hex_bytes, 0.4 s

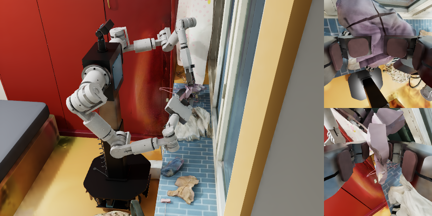R 167 1003 1640, 30 3 95, 74 62 -26, 47. L 211 999 1685, 21 88 -43, -26 -38 -89, 4. Camera 1276, 0 56 83, 100 0 0

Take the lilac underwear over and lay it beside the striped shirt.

7FC80D85F7FA7F87F4EDD7FF7FA7EF808805805F6A
